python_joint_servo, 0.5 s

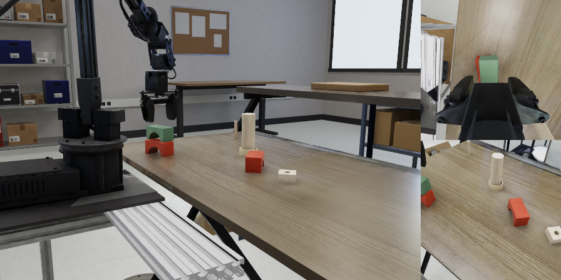R joints 42 -4 33 1 61 -63, 189 168 84, 0 1 -100, 97 24 0, 50. Camera -142 -599 186, 50 84 -19, 86 -51 0
arm.servo_j([0.727, -0.068, 0.576, 0.018, 1.056, -1.102])
arm.gripper.move(0.050)

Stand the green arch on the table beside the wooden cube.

arm.servo_j([0.734, -0.060, 0.584, 0.008, 1.046, -1.104])
arm.gripper.move(0.051)
